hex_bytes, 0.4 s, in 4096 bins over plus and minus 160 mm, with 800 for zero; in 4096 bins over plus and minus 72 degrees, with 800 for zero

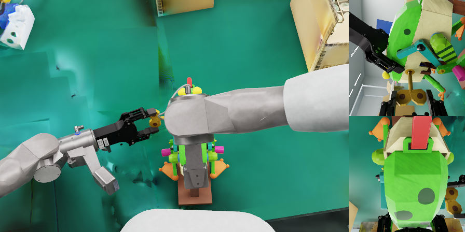R -10 820 448, 0 86 50, -100 1 -2, 60. L -104 848 451, 93 9 37, 0 97 -25, 53. Camera 1010, -5 88 48, 100 6 0

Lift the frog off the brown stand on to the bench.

80080080080080080052B8128018298008008006C9
